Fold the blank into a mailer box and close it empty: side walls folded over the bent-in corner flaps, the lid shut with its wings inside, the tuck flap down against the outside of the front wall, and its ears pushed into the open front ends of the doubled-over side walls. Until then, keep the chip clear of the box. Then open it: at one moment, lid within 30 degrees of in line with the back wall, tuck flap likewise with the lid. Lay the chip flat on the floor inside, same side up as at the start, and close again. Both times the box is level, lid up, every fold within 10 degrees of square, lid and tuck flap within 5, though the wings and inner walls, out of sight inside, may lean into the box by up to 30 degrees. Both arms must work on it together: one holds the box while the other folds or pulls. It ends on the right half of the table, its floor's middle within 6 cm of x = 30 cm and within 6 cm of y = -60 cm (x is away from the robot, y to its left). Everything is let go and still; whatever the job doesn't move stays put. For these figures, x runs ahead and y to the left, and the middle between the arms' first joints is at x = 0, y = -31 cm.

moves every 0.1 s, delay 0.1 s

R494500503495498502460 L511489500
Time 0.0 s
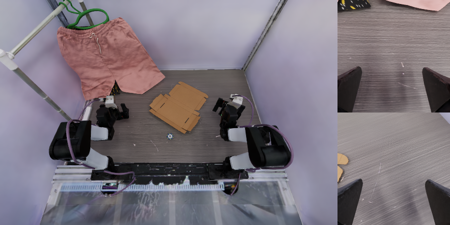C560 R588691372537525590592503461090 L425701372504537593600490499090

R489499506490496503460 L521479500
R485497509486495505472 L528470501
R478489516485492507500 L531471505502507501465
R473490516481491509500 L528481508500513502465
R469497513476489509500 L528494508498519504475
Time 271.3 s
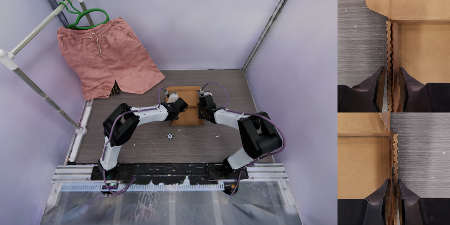C560 R551709366501578563600498502008 L504709364496578562600503503021

hold
L500498500500500499494
L500498500500500499494
L500498500500500499492
L500498500
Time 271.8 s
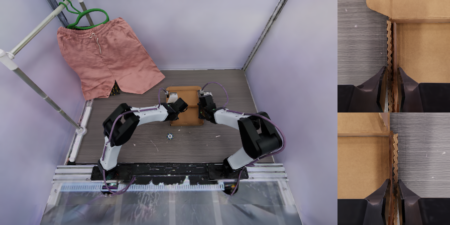C560 R551709366501578563600498502008 L503709364496578562600503503015

L501497500
L501497500
L501497500
L501497500
L501497500
L501497500
L501497500
L501497500
L501497500
L501497500
L501498500
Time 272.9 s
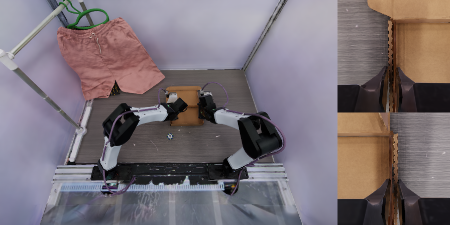C560 R551709366501578563600498502008 L503709364496578562600503503012

hold
hold
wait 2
L500501500500500500495
L500501500500500500495
hold
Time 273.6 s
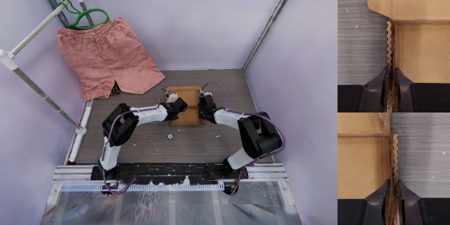C560 R552709366501578563600498502008 L503709364496578562600502503008

hold
hold
hold
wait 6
L500501500500500500517
L500501500500500500517
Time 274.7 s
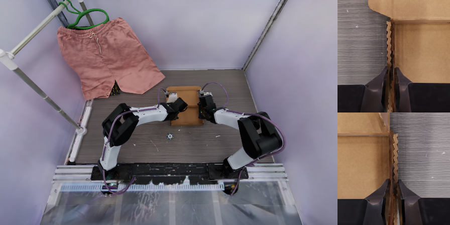C560 R552709366501578563600498502008 L503709364497578562600502503011

L500501500500500501514
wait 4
L499500499
L498501498499500502500
L497493497
L496484497498500502500
L500474500499500500500
